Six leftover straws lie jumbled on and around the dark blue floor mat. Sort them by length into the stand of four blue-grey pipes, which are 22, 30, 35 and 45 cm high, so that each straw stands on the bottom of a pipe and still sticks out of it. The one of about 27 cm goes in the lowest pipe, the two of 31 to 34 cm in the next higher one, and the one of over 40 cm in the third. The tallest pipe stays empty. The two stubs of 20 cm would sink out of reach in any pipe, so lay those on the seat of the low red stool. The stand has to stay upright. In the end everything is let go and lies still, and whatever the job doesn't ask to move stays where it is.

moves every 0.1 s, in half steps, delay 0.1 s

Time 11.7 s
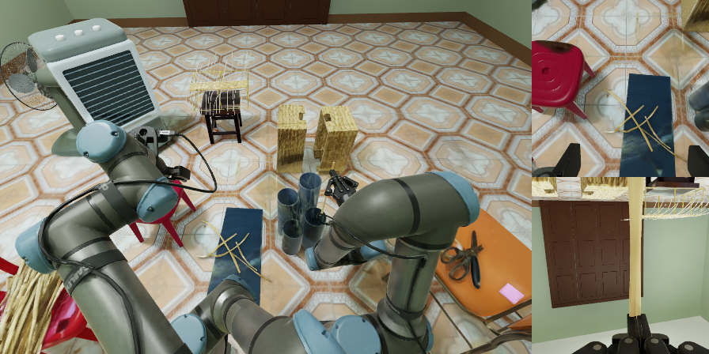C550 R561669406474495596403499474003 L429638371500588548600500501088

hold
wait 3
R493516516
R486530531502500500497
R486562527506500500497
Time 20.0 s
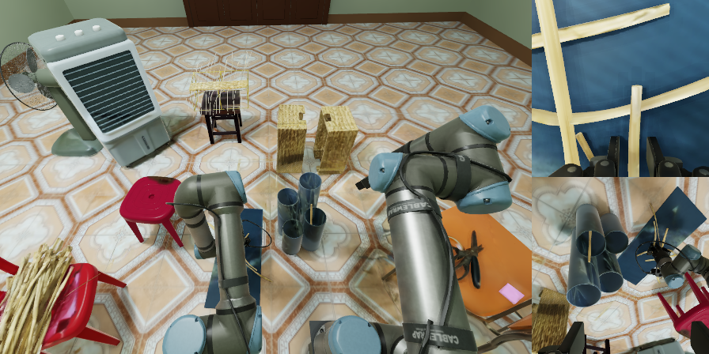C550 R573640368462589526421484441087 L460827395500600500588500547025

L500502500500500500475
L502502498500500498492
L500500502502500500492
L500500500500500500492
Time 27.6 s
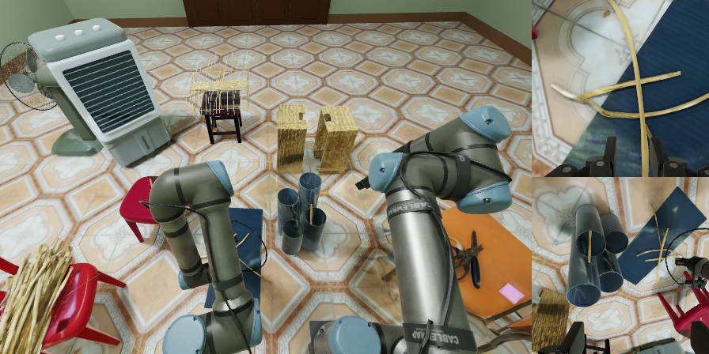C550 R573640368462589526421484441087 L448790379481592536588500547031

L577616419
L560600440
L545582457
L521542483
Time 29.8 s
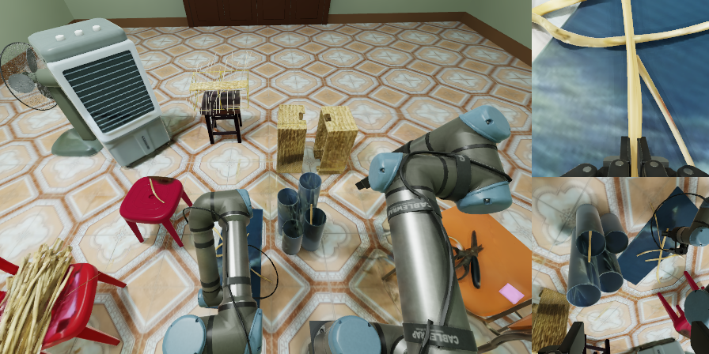C550 R573640368462589526421484441087 L457826373481591536588500547008

L500502500500500500492
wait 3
L502470500
L504440500
L503390510
L501364520498500498492
L500344530494498494492
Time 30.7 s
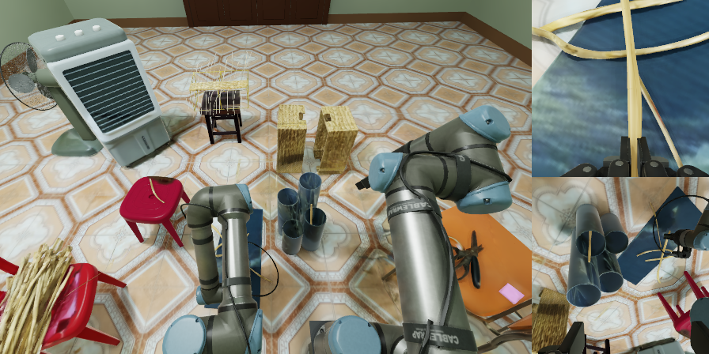C550 R573640368462589526421484441087 L458811374481592535588500547008

L502346532489494491492
L502346534485486485492
L502346534483480483492
L504344536478476477492
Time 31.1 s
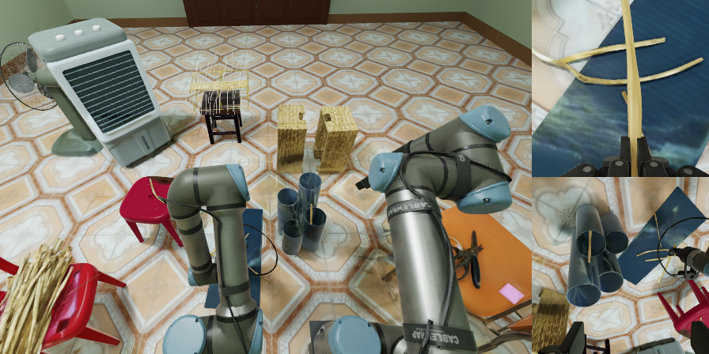C550 R573640368462589526421484441087 L458783379487596525585498553008

L506346536476474473492
L508344538476472469492
L508346538476472467492
L510344537478472467492
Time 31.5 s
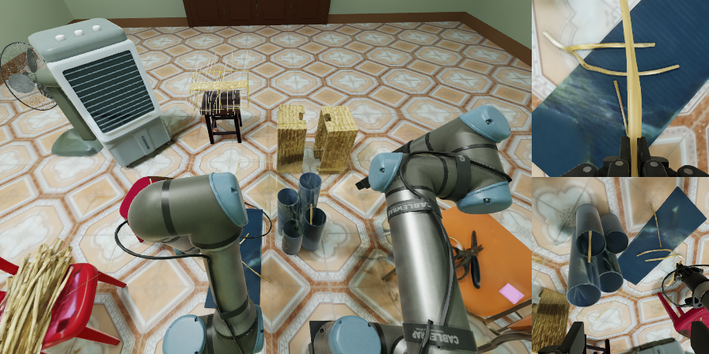C550 R573640368462589526421484441087 L460756385502600509574493567008

L512346537478472465492
L514346537480472465492
L515346539482472465492
L519346541484472465492
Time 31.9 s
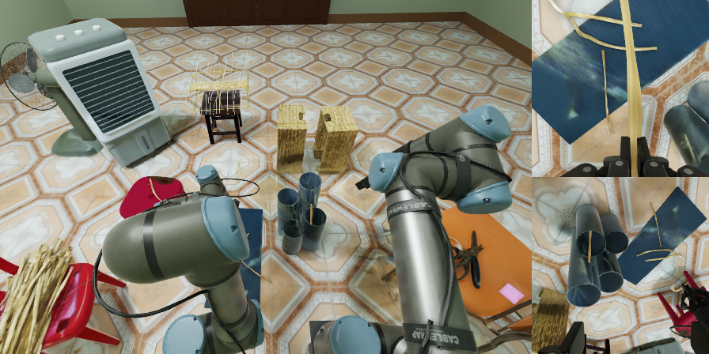C550 R573640368462589526421484441087 L463728392523597497559488580008

L521346541486470463492
L523346541487474461492
L523346539487478461492
L527348540488486463492
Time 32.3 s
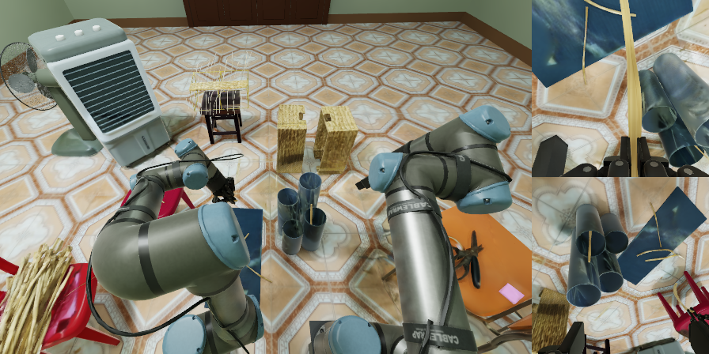C550 R573640368462589526421484441087 L467701400547588494541484590008

L531348540490492463492
L535352542489498461492
L537352542489500461492
L541354543489500461492
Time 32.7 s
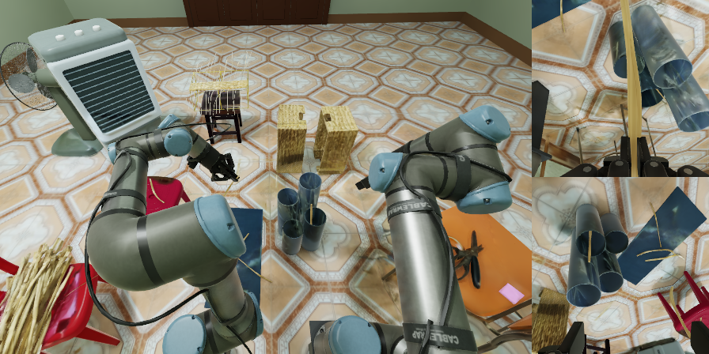C550 R573640368462589526421484441087 L473673407567574490534482592008

L547354541489498461492
L555358543489498461492
L561362542490500463492
L575370543492500468492
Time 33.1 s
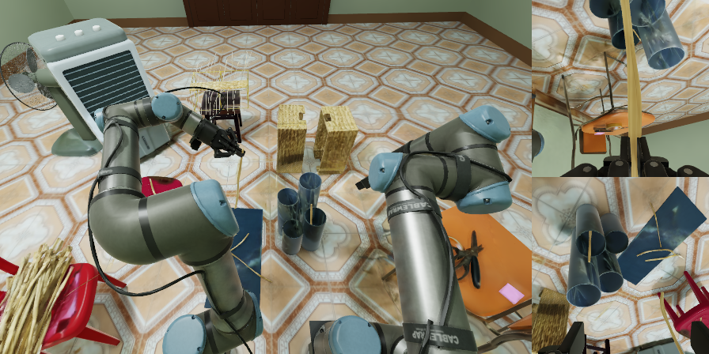C550 R573640368462589526421484441087 L482647415583554486528480594008

L585376545494500470492
L607400543495500478492
L621418540495500482492
L636470531497500492492
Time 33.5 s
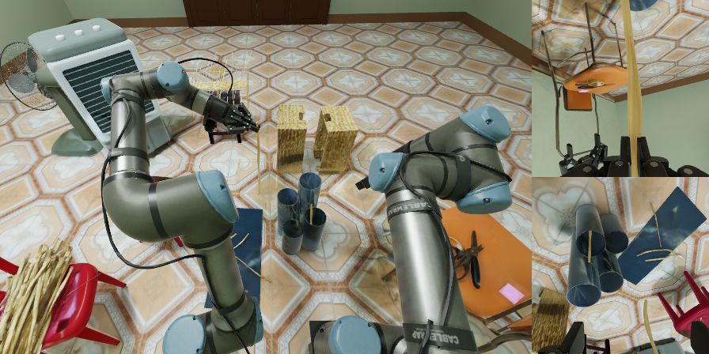C550 R573640368462589526421484441087 L500628423590541484525480595008

L640504527
L616536521
L587534514
L541524507
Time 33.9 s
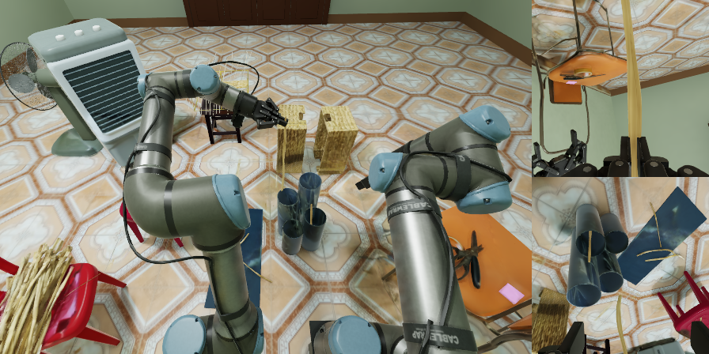C550 R573640368462589526421484441087 L521631427591539485525479595008

L518510503
hold
hold
hold
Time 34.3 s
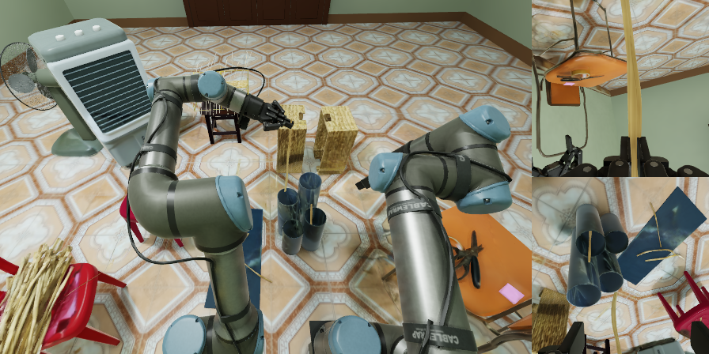C550 R573640368462589526421484441087 L524632427591539485525479595008

hold
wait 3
L514520501
L528540500
L526574500
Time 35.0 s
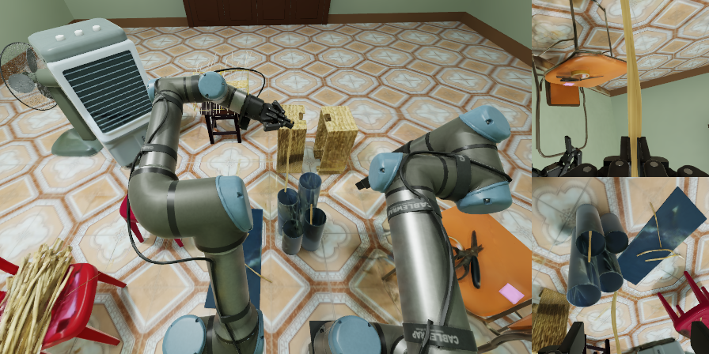C550 R573640368462589526421484441087 L526636428591539485525480595008

L512588497
L497612490500500498492
L495624482
L493636482
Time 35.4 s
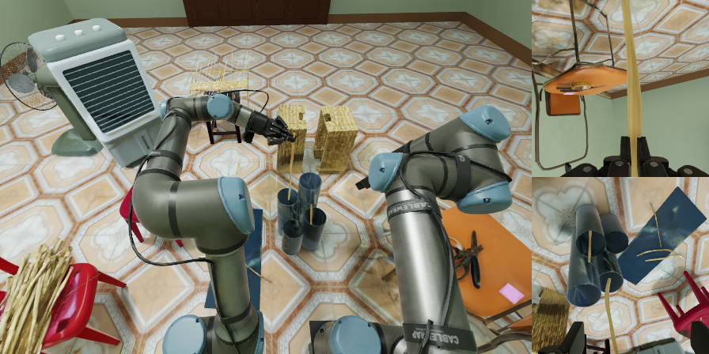C550 R573640368462589526421484441087 L527655427591538484525480595008

L495640486
L497644492
L498648496
L498646498
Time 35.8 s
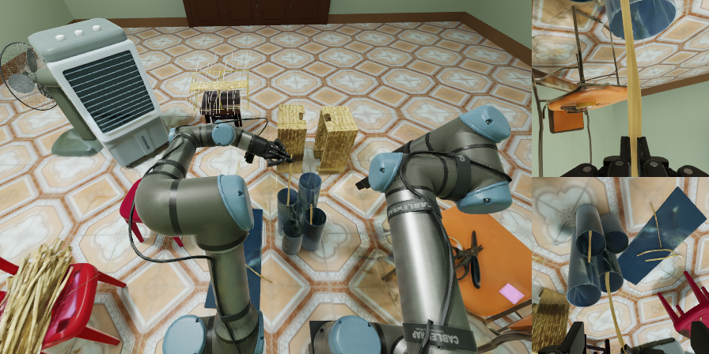C550 R573640368462589526421484441087 L526680425591538485525479595008

L498646498
L500646498
L500648500
L500630500
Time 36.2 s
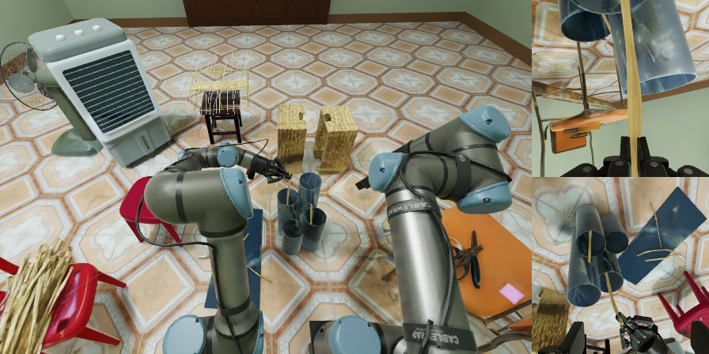C550 R573640368462589526421484441087 L526707425591538485525479595008

L500612498
L500578498
L500558498
L500540498
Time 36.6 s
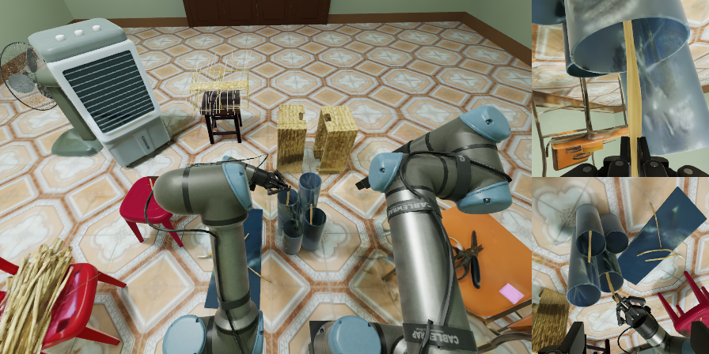C550 R573640368462589526421484441087 L526723425591538485525479595008

L500538498
L500528498500500500516
L500518498500500500516
L500508498500500500516
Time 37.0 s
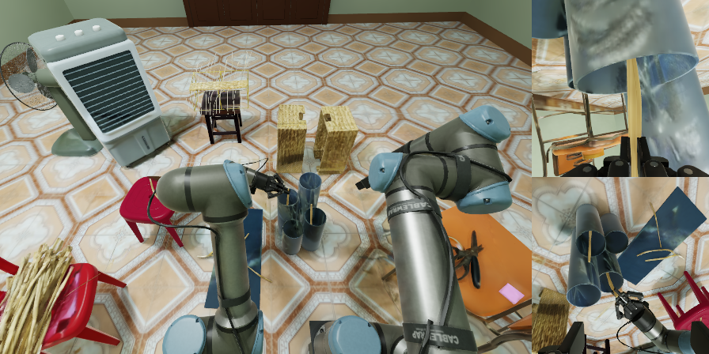C550 R573640368462589526421484441087 L526728425591538485525479595018

L500504498500500500505
hold
hold
hold
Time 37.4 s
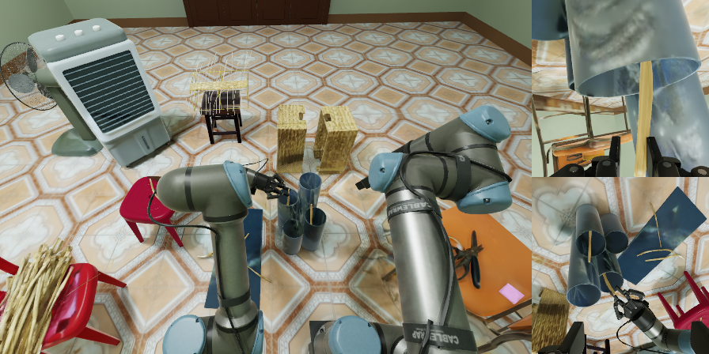C550 R573640368462589526421484441087 L526728425591538485525479595024

hold
L474486502
L450474505
L422492495502500504500
L413520484503500508500
L405566462504500524500
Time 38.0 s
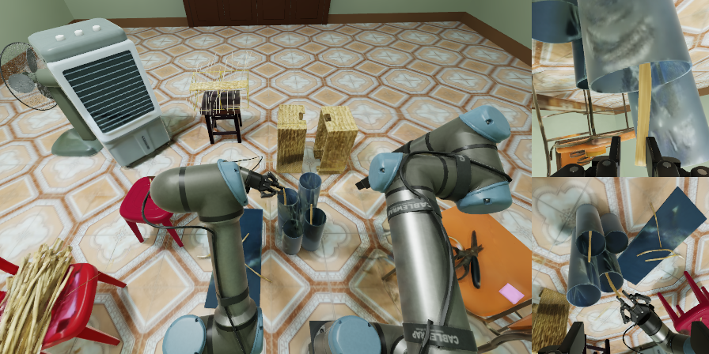C550 R573640368462589526421484441087 L515728424590540485525480595024

L405588454506500536500
L408608446509504550500
L410612448511508553500
L414616445512514557505
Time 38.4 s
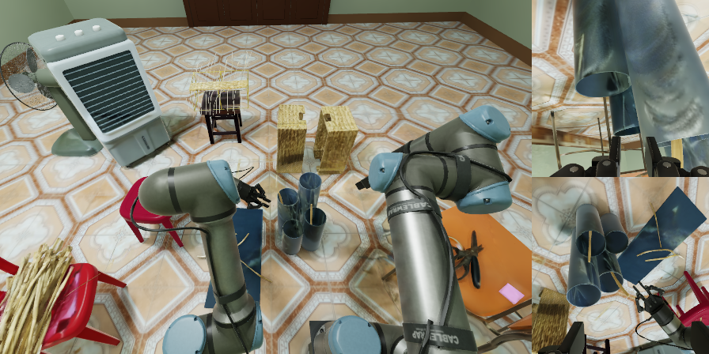C550 R573640368462589526421484441087 L498746415576563485532483593024

L416616445514516557505
L418616445514516557507
L420616443516516557500
L418618443518516557505
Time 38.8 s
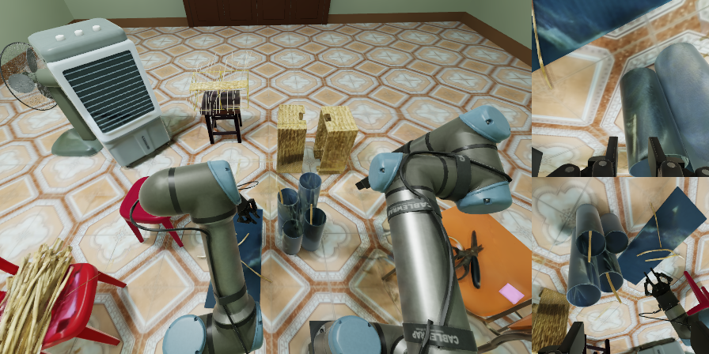C550 R573640368462589526421484441087 L483768405547587486546489588031

L420618441518516555500
L420620443519514553500
L422620441519514551500
L422618443517510541500
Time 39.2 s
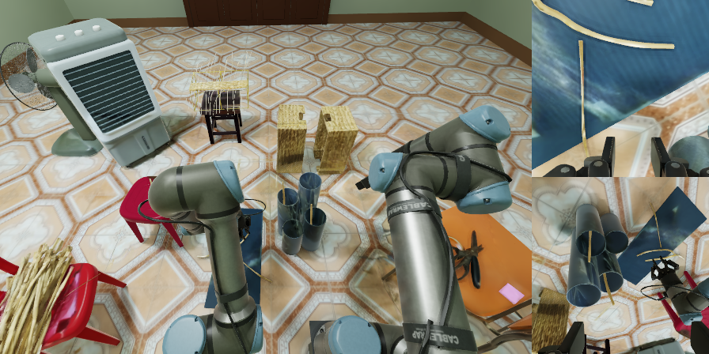C550 R573640368462589526421484441087 L468789394514599495557496582033

L426616443512504531500
L441596456505500516500
L458578467501500508500
L479540485
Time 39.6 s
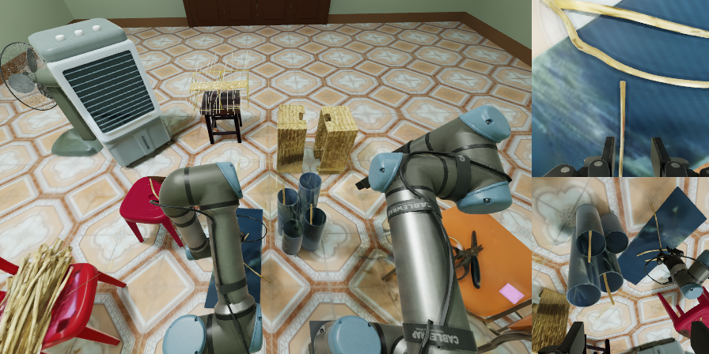C550 R573640368462589526421484441087 L457807386500600500559500581033

L492518495
hold
hold
L500532504
L502564504
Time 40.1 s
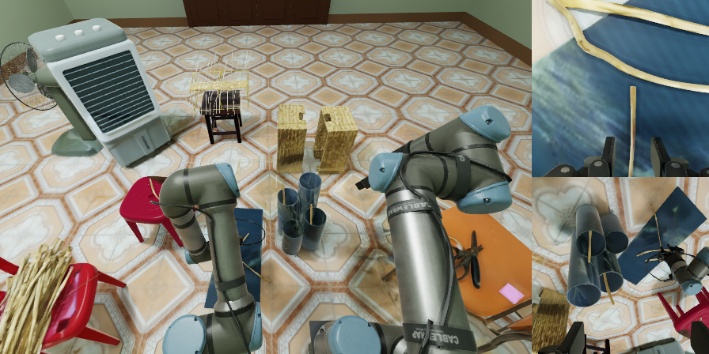C550 R573640368462589526421484441087 L456810385500600499559501581033

L502580502
L502570500
L500554500
L500546500
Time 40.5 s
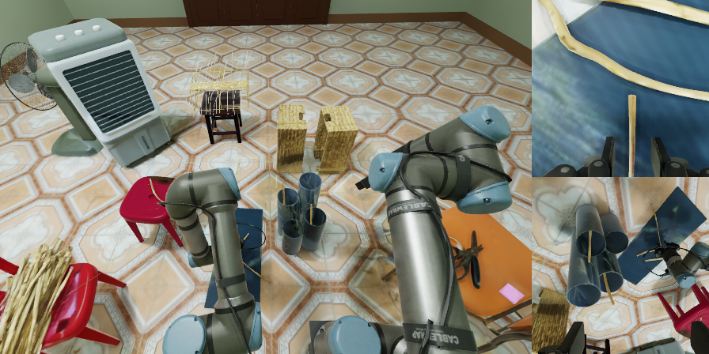C550 R573640368462589526421484441087 L456824386500600499559501581033

L500526498500500500492
L500512498500500500492
L500502498500500500467
L500502498500500500474
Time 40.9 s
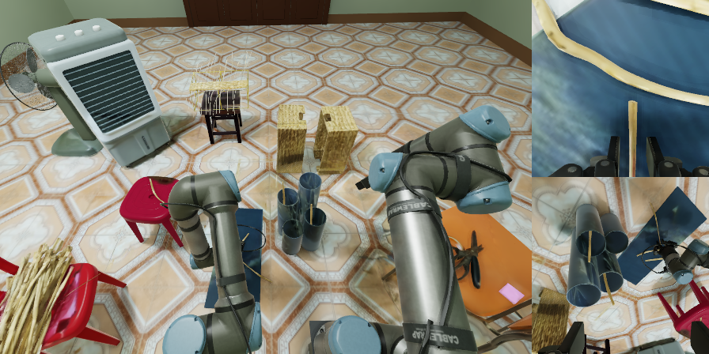C550 R573640368462589526421484441087 L456827386500600500559500581024

L500502498500500500476
L500500500500500500491
L500500500500500500491
L500500500500500500491
L504470500
L510440499
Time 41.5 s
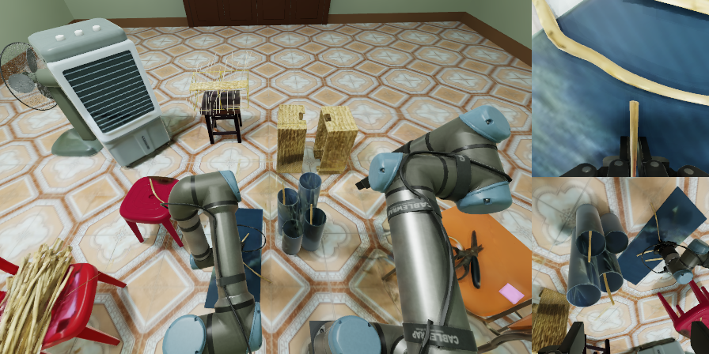C550 R573640368462589526421484441087 L456826385500600499559501581009

L526390500506508506491
L540366503511514511491
L554348505522530525491
L557350506528540532491
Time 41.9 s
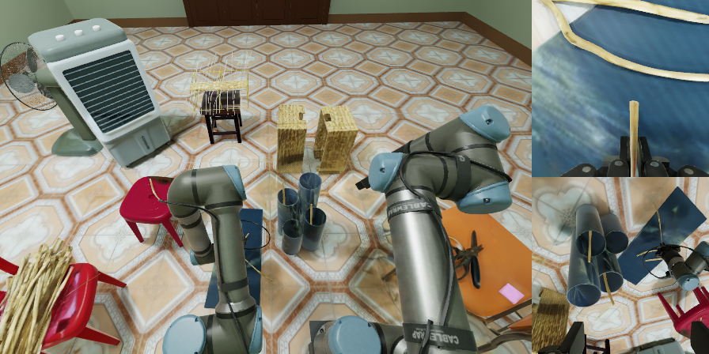C550 R573640368462589526421484441087 L463805385493600505565500576009

L561350506539552538491
L561350508542556537491
L565350510548560533491
L567350510552560531491
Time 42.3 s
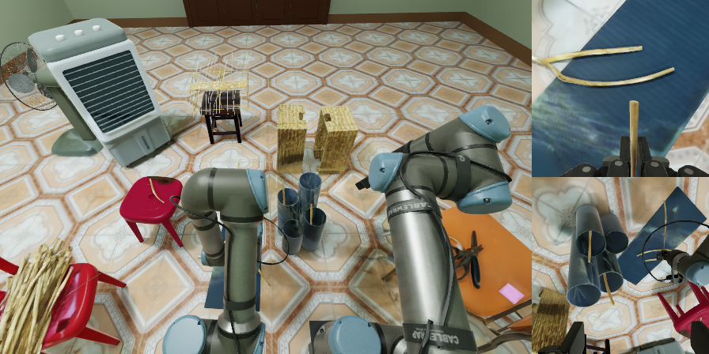C550 R573640368462589526421484441087 L474778386478591536587502549009

L571350509556558524491
L573352509555558520491
L575352511557558512491
L577352511559560508491
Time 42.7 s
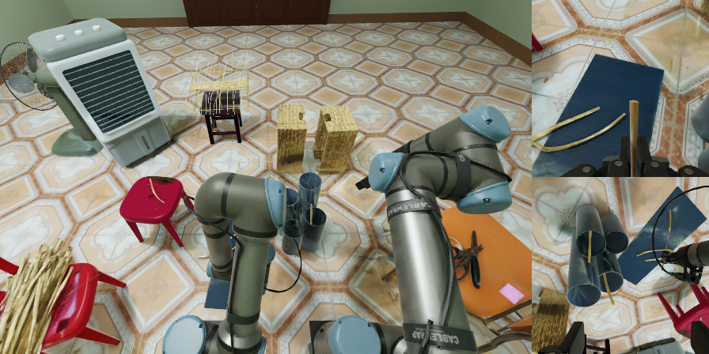C550 R573640368462589526421484441087 L486751388487569571599503515009

L579354511560560502491
L581358511558558500491
L585360513558558492491
L589362512557558488491
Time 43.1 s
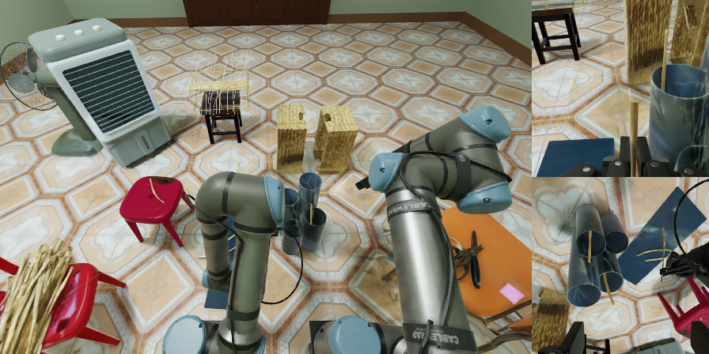C550 R573640368462589526421484441087 L501724391518537591598504479009

L593368518551552483491
L598374522545544483491
L598408530531530486491
L594442534523518490491
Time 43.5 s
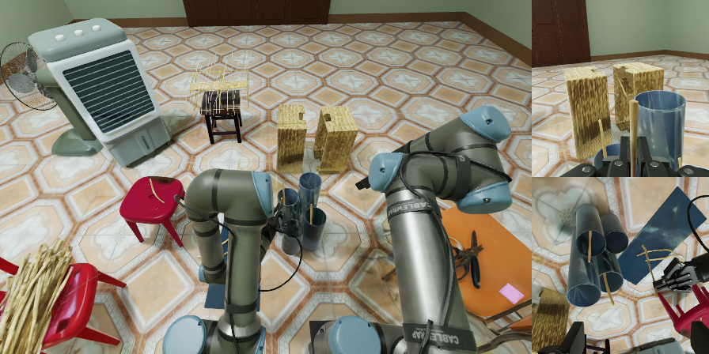C550 R573640368462589526421484441087 L518702394547508588588505453009

L580492533510508493491
L568518528506504496491
L537526514
L518512505
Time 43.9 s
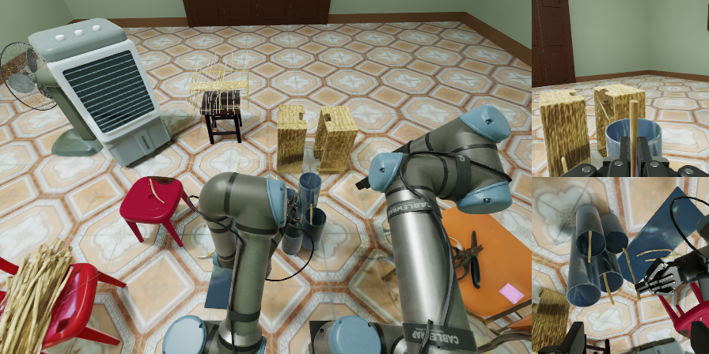C550 R573640368462589526421484441087 L531703399550502587586505450009

hold
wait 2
L512520507
L525542514498500498491
L519576517496500496491
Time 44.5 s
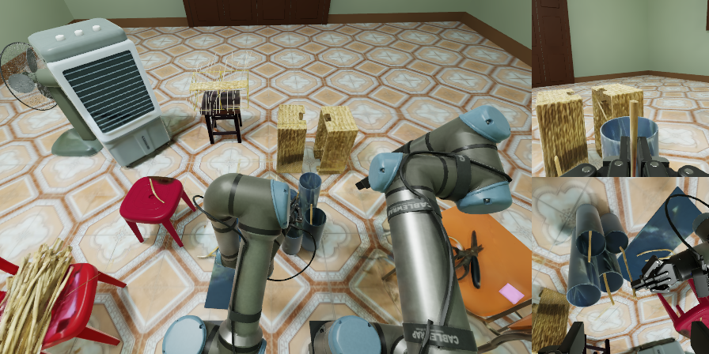C550 R573640368462589526421484441087 L533707401550502587586504450009

L505594512496500494491
L496622504
L500636500498500496491
L502650498
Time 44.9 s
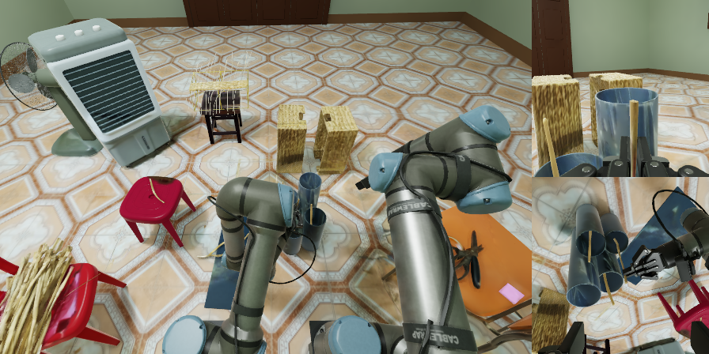C550 R573640368462589526421484441087 L533727402550502587587501450009

L502652498
L500644500
L500636498
L500602500
